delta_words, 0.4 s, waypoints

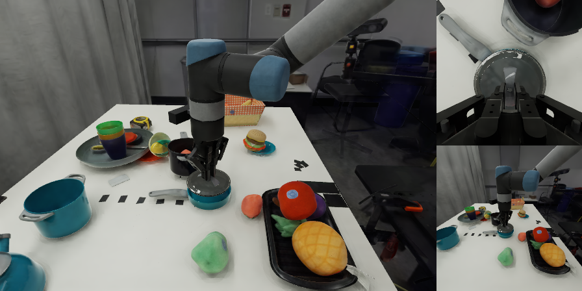R -24 350 477, 0 100 0, 64 0 77, 12. Camera 427, 0 50 87, 100 0 0

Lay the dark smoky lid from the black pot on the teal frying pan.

R right 2 down 20 tipaway 0 close 12
